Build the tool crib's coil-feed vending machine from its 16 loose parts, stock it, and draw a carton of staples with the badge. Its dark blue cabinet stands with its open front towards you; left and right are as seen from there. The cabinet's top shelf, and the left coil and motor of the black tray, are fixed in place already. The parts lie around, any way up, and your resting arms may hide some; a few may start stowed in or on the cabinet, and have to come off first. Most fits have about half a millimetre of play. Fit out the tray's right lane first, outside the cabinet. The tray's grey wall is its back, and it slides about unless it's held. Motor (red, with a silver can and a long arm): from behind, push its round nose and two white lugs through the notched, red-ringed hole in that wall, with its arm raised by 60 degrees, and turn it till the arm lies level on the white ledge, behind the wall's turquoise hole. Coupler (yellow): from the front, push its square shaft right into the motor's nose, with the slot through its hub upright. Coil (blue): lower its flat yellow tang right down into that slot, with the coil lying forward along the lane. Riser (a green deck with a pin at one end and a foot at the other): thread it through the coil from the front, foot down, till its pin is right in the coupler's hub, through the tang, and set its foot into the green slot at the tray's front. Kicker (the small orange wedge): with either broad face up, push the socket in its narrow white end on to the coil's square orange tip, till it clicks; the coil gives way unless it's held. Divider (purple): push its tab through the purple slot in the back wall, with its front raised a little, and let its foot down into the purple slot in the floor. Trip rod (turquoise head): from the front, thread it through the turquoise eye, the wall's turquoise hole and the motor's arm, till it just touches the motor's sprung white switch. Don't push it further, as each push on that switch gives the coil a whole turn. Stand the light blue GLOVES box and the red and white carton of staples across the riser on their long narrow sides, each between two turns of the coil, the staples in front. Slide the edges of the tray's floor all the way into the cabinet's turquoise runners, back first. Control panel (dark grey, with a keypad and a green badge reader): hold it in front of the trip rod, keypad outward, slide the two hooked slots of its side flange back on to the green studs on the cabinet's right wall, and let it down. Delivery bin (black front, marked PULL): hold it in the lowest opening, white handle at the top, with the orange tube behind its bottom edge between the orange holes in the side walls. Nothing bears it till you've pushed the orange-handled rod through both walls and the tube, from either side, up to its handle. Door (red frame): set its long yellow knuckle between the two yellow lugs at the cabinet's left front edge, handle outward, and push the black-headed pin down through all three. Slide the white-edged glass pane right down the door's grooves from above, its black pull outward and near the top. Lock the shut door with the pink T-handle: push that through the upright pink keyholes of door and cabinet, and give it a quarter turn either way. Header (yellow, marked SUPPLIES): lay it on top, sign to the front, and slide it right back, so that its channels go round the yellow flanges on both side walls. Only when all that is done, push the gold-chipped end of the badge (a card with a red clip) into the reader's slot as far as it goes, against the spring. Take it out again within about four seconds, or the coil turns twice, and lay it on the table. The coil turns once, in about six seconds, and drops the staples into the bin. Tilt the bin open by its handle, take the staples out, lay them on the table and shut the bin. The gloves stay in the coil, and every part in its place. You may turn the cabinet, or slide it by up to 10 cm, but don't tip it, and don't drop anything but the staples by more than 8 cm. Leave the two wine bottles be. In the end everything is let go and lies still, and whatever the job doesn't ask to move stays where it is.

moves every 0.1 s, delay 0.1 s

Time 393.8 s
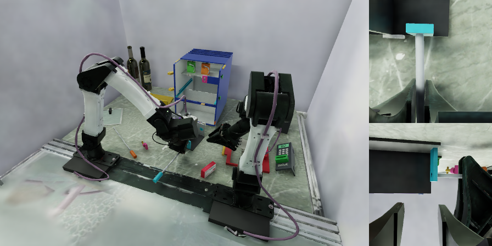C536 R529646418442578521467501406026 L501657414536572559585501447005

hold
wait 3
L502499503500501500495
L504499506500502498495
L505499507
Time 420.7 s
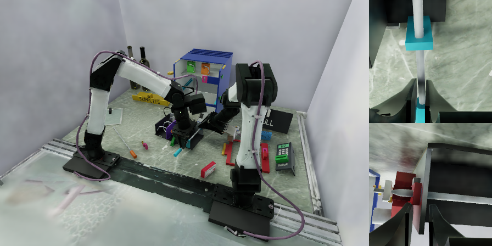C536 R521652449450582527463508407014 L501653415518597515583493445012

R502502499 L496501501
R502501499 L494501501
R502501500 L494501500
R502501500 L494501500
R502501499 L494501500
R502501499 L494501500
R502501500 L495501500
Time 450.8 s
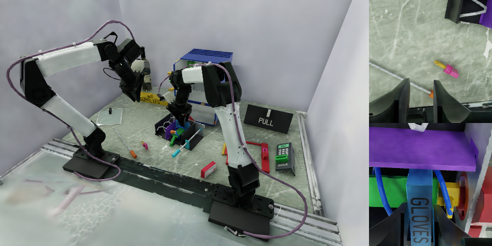C536 R498648450479597513551500586022 L450612447527587542590492458018

R500494500
R500494500
R500494500
R499495502
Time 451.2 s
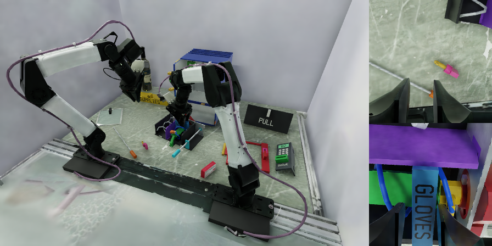C536 R498648449479597512551500586025 L450612447527587542590492458018

R499496502
R499496502
R500498501
hold
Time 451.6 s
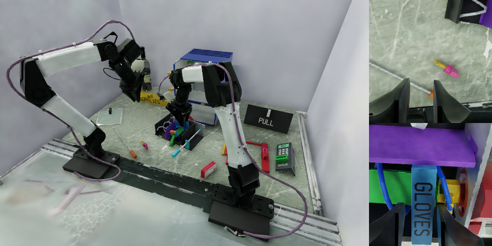C536 R498647450479597512551500586025 L450612447527587542590492458018

hold
R499487500
R499476500
R502469492502503501500
R507469483502506502500
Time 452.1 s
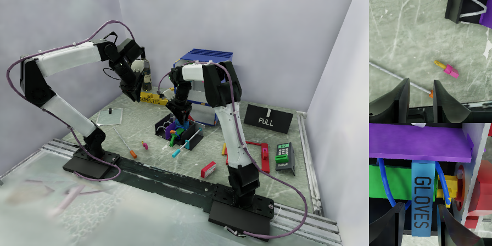C536 R497644451479597513551500586025 L450612447527587542590492458018

R514475466503511502500
R517475457505514503500
R517477455507517504500
R507482474508513505500
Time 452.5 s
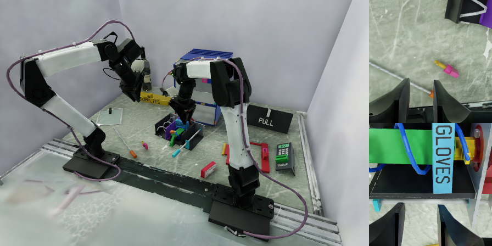C536 R502637440479597515558500581025 L450612447527587542590492458018

R505486477509514505500
R506491475508515505500
R512493464508517504500
R507490474508514504500
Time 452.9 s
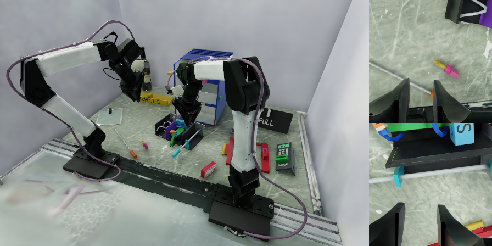C536 R506633430478595522568498573025 L450612447527587542590492458018

R507486476509515505500
R508489475509516505500
R513493465507518504500
R510494473506514503500
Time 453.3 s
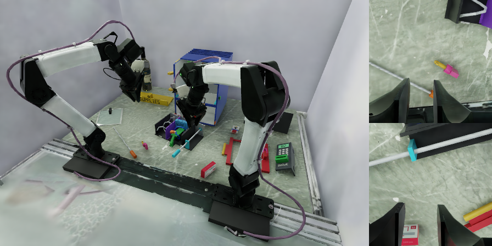C536 R509629420477592531577497564025 L450612447527586542590492458018

R509491475507515504500
R512494471506516503500
R517496462506518503500
R513496471505515502500
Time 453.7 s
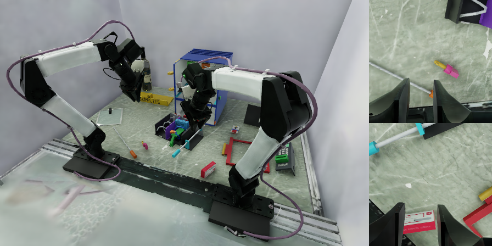C536 R511625411477589540584497554025 L450612447527586542590492458018

R516496471505517502500
R517499469504518501500
R520501463503519501500
R518500470503516501500
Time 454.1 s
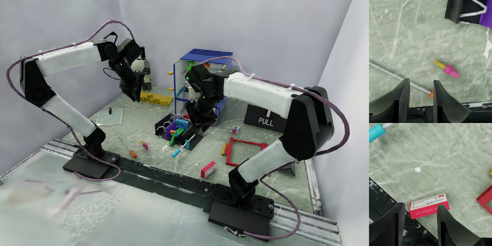C536 R514621401478585548590499543025 L450612447527586542590492458018

R518500477503516500500
R517505481502515499500
R516506481502514498500
R515506483502513498500
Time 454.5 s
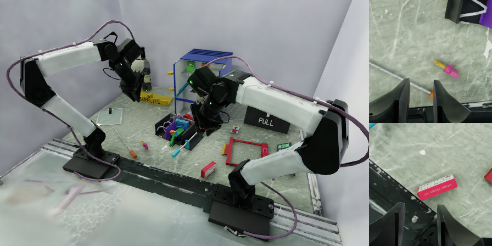C536 R517618393480583552594501534025 L450612447527586542590492458018

R514504487502512498500
R513505491502511498500
R512505494502510498500
R511504495503509498500
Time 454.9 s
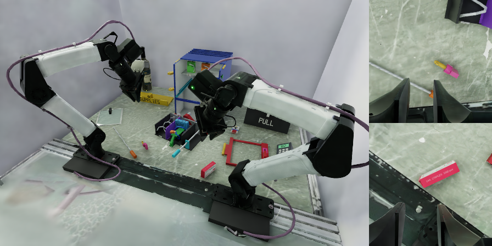C536 R519617388482582555596503527025 L450612447527586542590492458018

R510504495503508498500
R510503495503507498500
R509503498503507498500
R508503501503506498500
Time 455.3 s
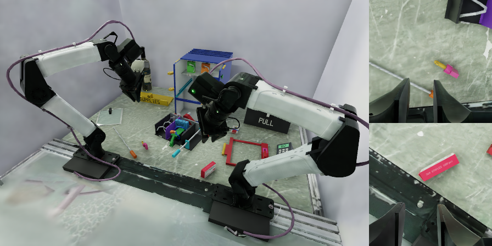C536 R521617385484582556597503523025 L450612447527586542590492458018

R506503503503505497500
R505503504503503498500
R504503504503503498500
R504503505503502498500
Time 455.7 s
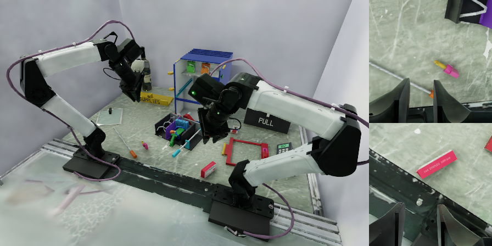C536 R521617384486582556598503521025 L450612447527586542590492458018

R504503504503502498500
R503504503
R501503502
hold
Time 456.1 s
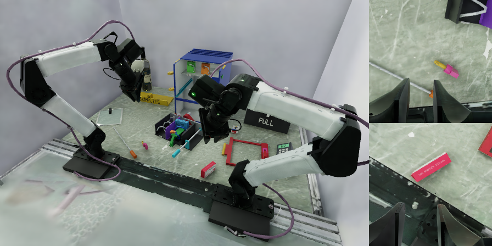C536 R523618385488581558598500519025 L450612447527586542590492458018

R498500501
R497499501
R498500500
hold
